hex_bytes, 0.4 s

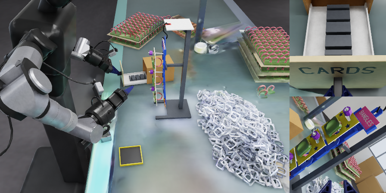R -65 646 851, 48 -1 88, 49 -83 -28, 15. L -169 892 1335, 75 64 17, 21 1 -98, 9. Camera 962, -1 63 78, 100 1 0

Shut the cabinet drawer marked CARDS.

800800800800800800DC988D8098A8800800800FFF
